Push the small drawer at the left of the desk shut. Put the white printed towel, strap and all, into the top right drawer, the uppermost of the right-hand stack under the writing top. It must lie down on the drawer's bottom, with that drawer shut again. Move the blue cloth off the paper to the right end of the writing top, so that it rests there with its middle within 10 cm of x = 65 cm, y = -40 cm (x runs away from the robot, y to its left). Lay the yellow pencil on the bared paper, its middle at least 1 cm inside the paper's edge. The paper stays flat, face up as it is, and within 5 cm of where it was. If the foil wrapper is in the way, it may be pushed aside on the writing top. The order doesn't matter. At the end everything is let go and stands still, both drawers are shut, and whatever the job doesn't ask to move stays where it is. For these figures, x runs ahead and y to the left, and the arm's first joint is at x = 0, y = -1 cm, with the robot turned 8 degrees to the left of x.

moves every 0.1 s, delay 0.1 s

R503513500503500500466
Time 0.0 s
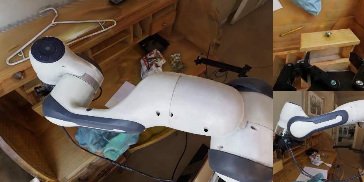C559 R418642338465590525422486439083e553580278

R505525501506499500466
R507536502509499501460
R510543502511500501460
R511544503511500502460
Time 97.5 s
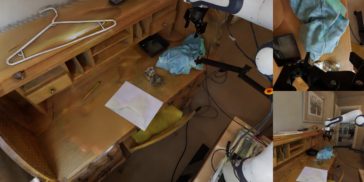C559 R569654439494600499541501409083e602575324

R458487491499508507500
R453486489499509508500
R461489490499507507500
R460490488499508507500
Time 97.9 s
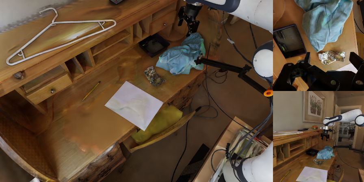C559 R558651437489599499535503406083e600575323

R458491486500509507500
R453491484500510508500
R461492487501508507500
R461495485501508508500
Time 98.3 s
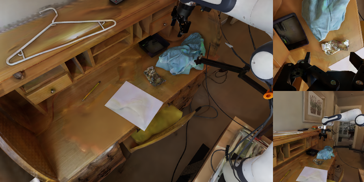C559 R547649434484599499527503404083e598575322

R460498482501509509500
R457501479501510509500
R465501480501508507500
R465503477501508508500
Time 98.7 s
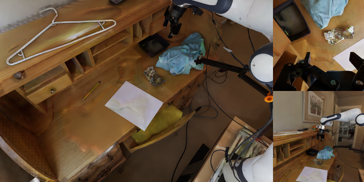C559 R533649431477597501519505402083e595573320

R464505476501509509500
R462507473501510510500
R471506476501509507500
R471509474501509507493
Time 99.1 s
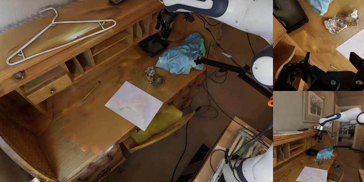C559 R523651427470595503512506401083e594572318

R470510473501509508493
R466513470501510510494
R475511474501508508500
R476513473501508508489
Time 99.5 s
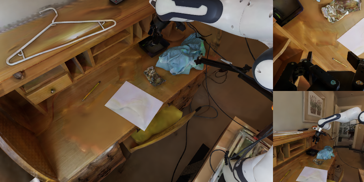C559 R512655421464593505504507400076e592570315

R476513473502509508489
R472515471502510509490
R479513474501508507500
R478514473501508506488
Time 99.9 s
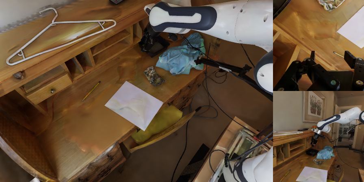C559 R501660415457590508496507400065e590569313

R477514474501509507488
R473515473502510508488
R480513477502509506500
R480514477501509506489
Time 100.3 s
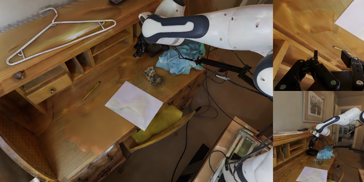C559 R492664409452587511490507401053e588569312

R478516478501509506489
R474518477501510507490
R479517482501509505500
R477519483501509505488
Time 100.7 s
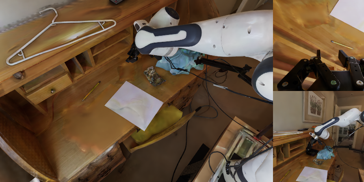C559 R482668402447584515482506402042e585570310

R475520484501510505488
R471522483502510506488
R477520486502509504500
R476521485501509504489e479510495
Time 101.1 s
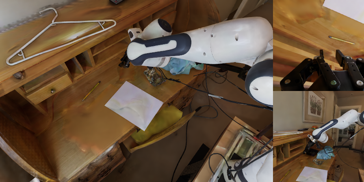C559 R472673397444581519475505403029e580572310

R475521486501510504489
R471522486502511505490
R477518491502509504500
R474519492502509504488
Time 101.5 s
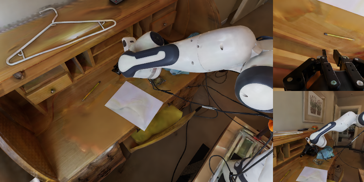C559 R464678391442578522468503405018e575576310

R472519494502510504488
R467521493502511504488
R473518495502509503500
R470519495503510504493
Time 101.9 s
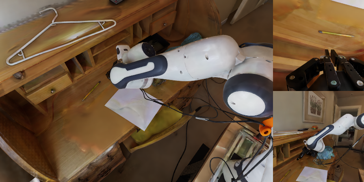C559 R455683386441577525462501408006e568580309

R468519496503510504493
R467520496503511504494
R474516499503509503500
R476515500503508503500
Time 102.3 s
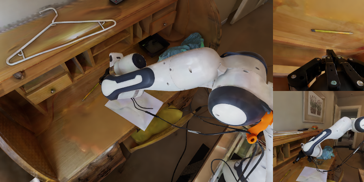C559 R445688382440575530455499411000e561586306

R479512502503508502500
R482511504503508502500
R483509504504507502500
R487507504504505502500
